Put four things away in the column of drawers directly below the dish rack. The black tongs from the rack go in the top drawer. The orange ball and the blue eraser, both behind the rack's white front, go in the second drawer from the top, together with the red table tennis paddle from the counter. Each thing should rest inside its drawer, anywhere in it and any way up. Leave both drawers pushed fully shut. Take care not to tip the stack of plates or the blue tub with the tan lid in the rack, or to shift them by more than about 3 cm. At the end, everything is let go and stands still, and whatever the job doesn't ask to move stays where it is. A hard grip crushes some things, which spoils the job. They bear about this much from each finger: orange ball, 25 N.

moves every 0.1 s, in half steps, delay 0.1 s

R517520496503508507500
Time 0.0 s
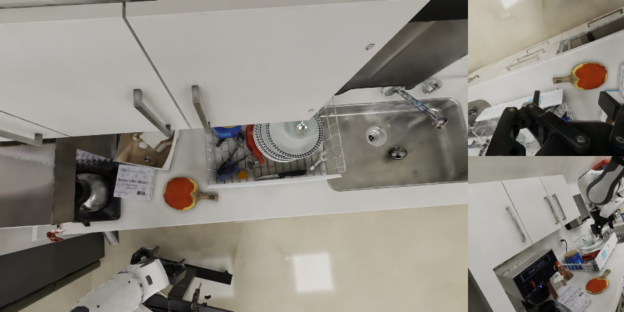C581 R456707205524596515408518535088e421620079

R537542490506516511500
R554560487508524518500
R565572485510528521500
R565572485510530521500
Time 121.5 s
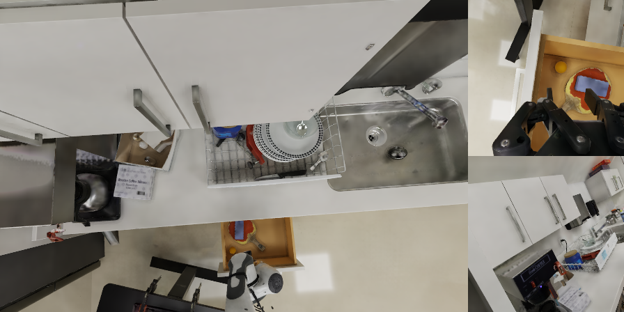C581 R518833169470595497479496598054e488670138

R503506497
R502504498
R502504500
R502504500
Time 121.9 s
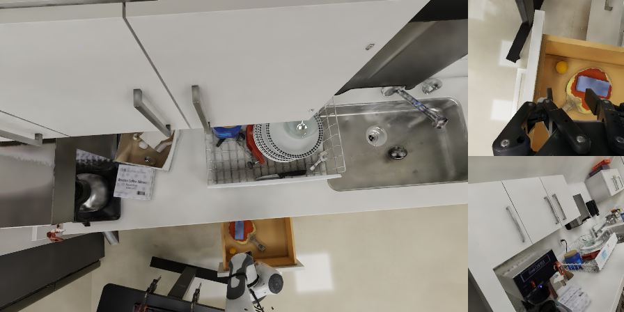C581 R518833168470595497478496598054e488670138

R502504502
R502504500
R502504500
R502504500
R502504502
R502504502
R502504502
R502504502
R502504502
R523502491509506504500
R543498481517510508500
R566494467526516514460
R582490461533520519460
R573492467531518517460
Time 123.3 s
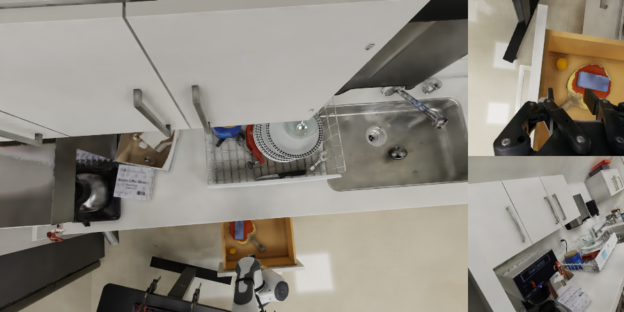C581 R523833165467594504483490598047e492671133

R575494467535518518461
R570496470537518516470
R555500481532514513479
R548510467537514508488
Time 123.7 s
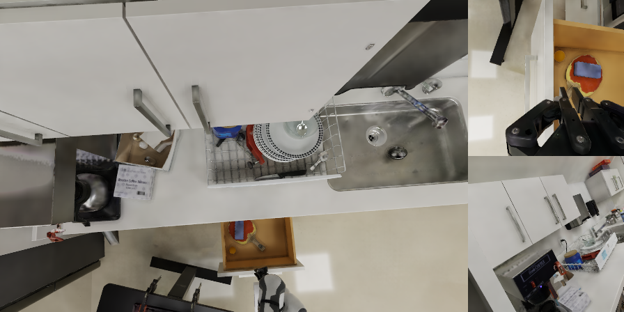C581 R534832157460589522494474596011e500674118

R538520455542514503500
R526518467534510501500
R520524453537510498500
R517526449542510495500
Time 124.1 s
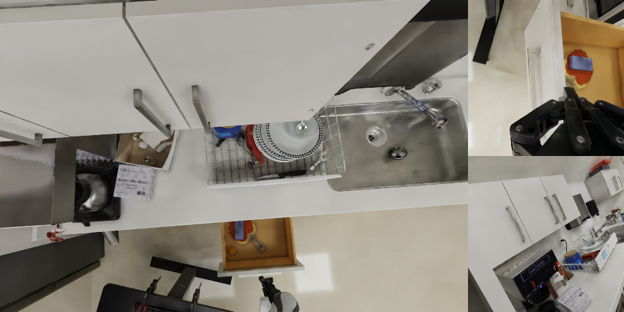C581 R539834149460583539501458591003e505680103

R512520462536510496497
R511540480538510494497
R512560501541510492498
R513552517532508495500
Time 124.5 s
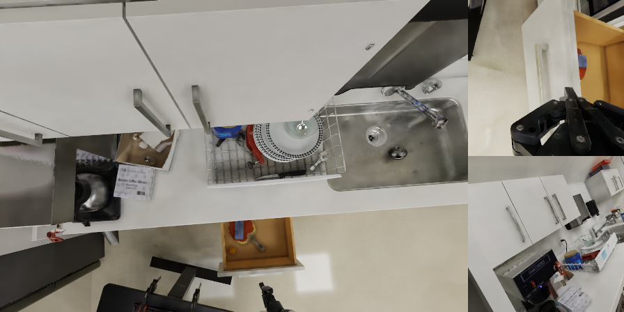C581 R539839142464576554503443582000e507686090

R511558533526508495500
R512558548521506496500
R514550556517506496500
R514544556515506495500
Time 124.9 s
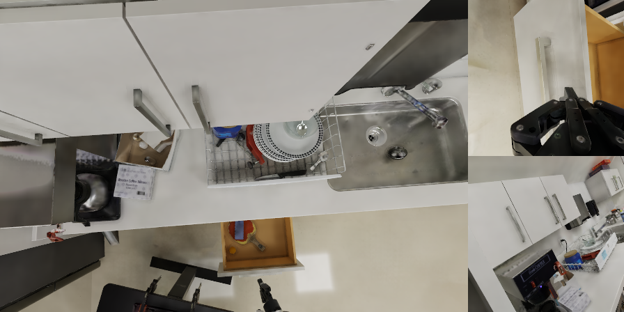C581 R538848145466569564505433574000e508698084

R513538560513506497500
R515532565511504496500
R512522578507504495500
R506510602507504495500
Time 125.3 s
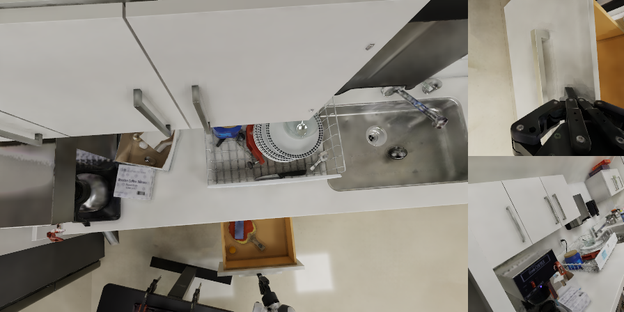C581 R538854152467566568505429571000e508706085

R502504613505504497500
R499500625505504497500
R497500626
R496500620
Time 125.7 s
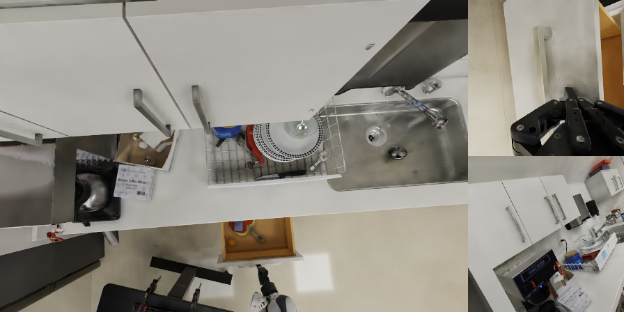C581 R537855164468564570504427569000e508710090

R495500616
R496500614502506500500
R497500608502506500500
R497500608502506500500e490520563
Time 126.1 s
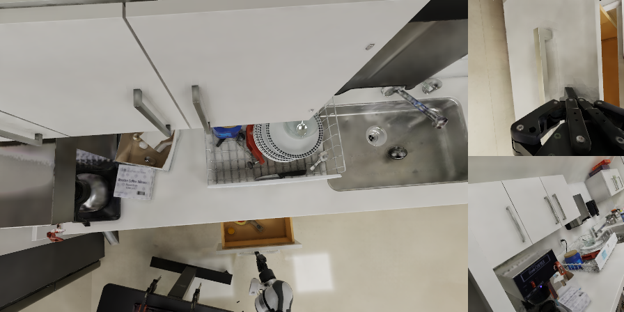C581 R535855180468563571504426568000e508712097

R499500610502506500500e487520567
R499500608
R496500612
R496500614500506498500
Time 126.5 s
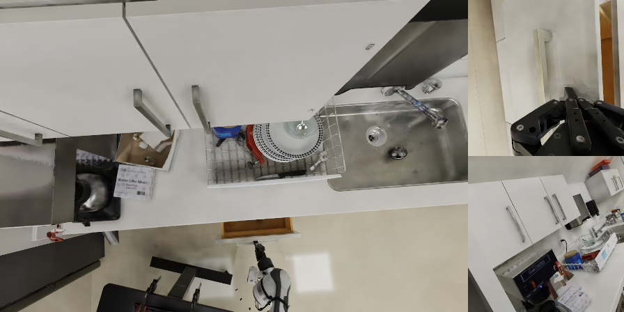C581 R533855193468562572504426567000e506715106

R496500612500506498500
R496500614502508500500
R496500614502508500500
R499500610502508500500e468532571
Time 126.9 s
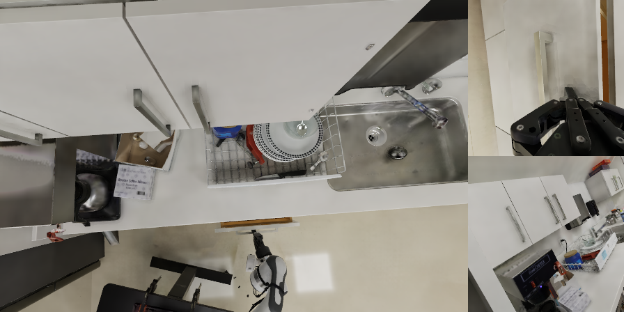C581 R531855207469562572503425566000e504718114

R501500609502508500500e465532574
R501500607500506500500
R504500587
R504500566
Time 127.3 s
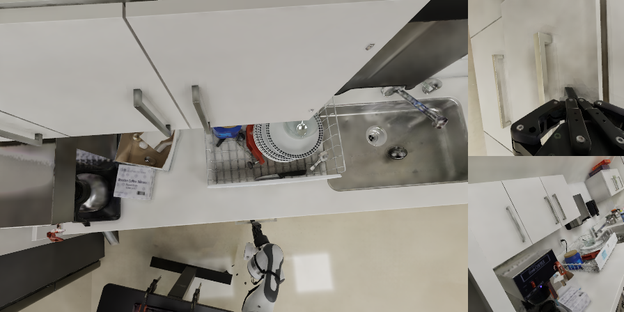C581 R529855221470562573503424565000e500721123

R508500547
R513502534500506502500
R514500528500506502500
R514500530500506502500e480512528
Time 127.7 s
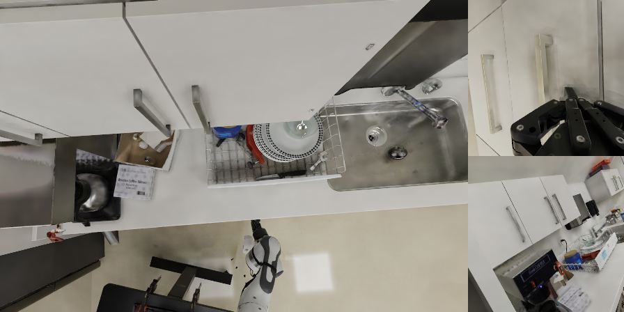C581 R528855228470562573503424565000e497724128

R511498533e479512532
R510496537
R508494541
R506490546
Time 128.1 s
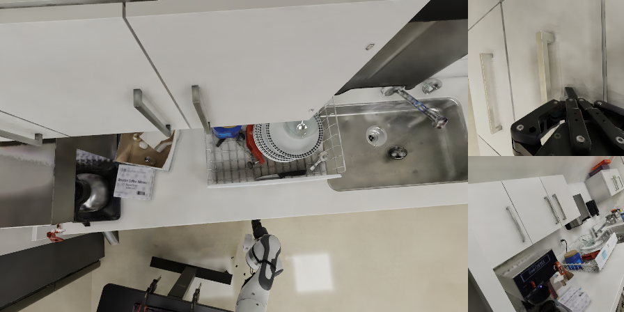C581 R529856229471563572503425566000e495725130

R504488546
R502486546503504503500
R504480521503504503500
R505476497505504503500
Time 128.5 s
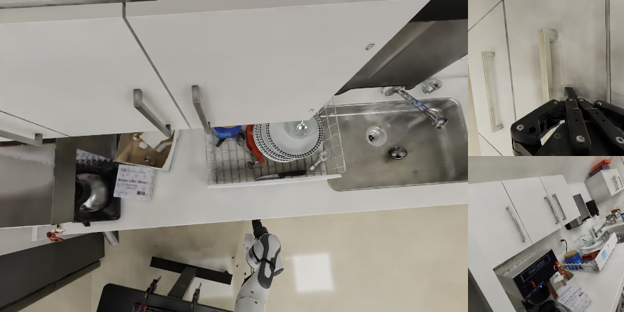C581 R529857229471563572503426567000e494725131

R507470469503504505500
R509464439503504503500e536438467
R509462422e541428460
R506442399493500503500
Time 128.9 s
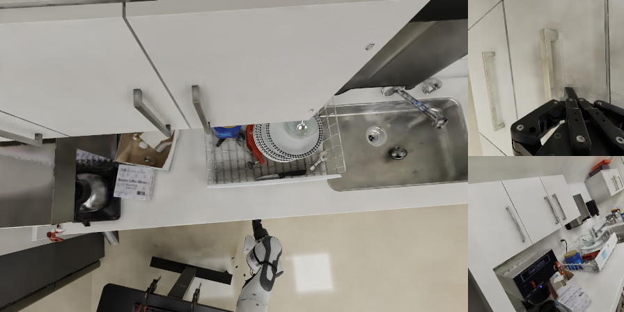C581 R530856226472562573505424565000e496723129

R498424385485496503500
R491398381477494501540
R483380382469492501540
R476372384463492500540
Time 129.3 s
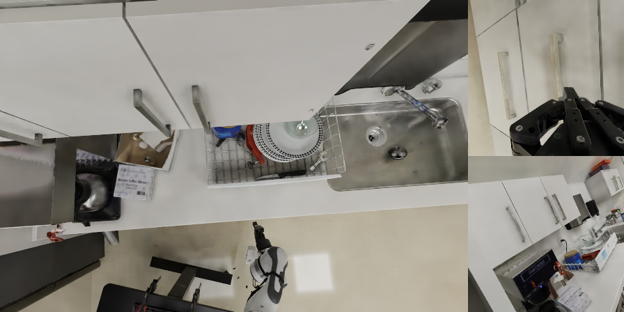C581 R533850214472564571504427568007e501711125

R472370385459494499540
R470386395461496500540
R469404405463496500540
R471436426471498500540
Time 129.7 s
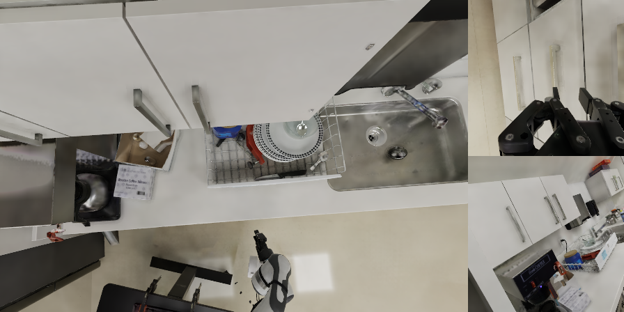C581 R532834202470573562502436577041e502690124

R477462446478498499540
R480482461484500499534
R486492470488500499526
R491494476490500500517
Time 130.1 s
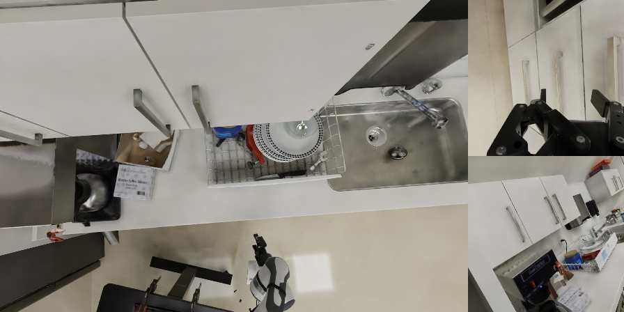C581 R530828197469577556501441581075e500680124

R494494478490500498509
R498490483492500498500
R498490489
R499492496
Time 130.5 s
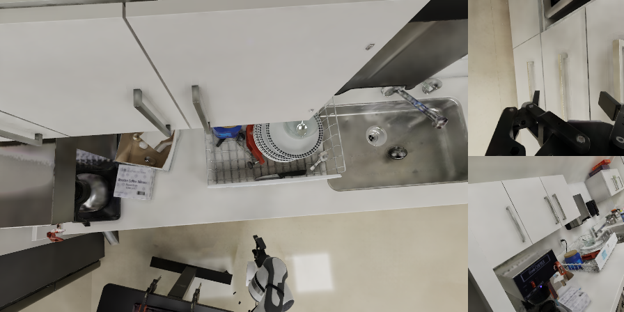C581 R529828195469579554501444583088e499678124

R500496498
hold
R500504500
R500504502
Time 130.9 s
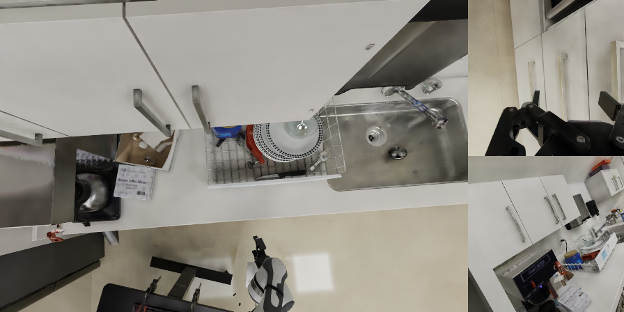C581 R529827194469579553501445583088e499677124

R502504502
R502504502
R502504502
R502504502
R502504502
R502504502
R502504502
R502504502
R502504502
R502504502
R502504502
R503504503
R503502503
R503502503
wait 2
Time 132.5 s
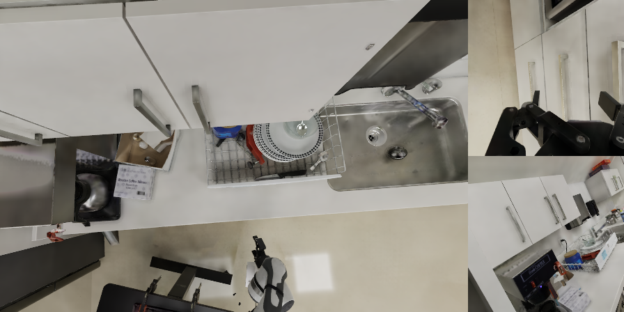C581 R529828194469579553501445583088e499677124

hold
hold
hold
hold
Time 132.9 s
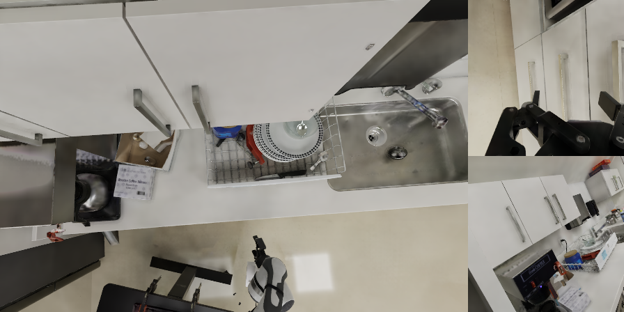C581 R529828194469579553501445583088e499677124

hold
hold
hold
hold
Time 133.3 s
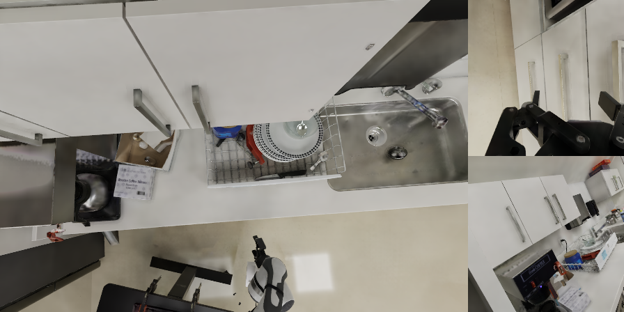C581 R529828194469579553501445583088e499677124

hold
hold
hold
hold
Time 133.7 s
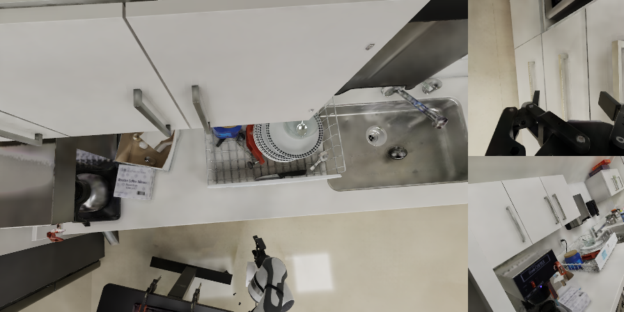C581 R529828194469579553501445583088e499677124

done
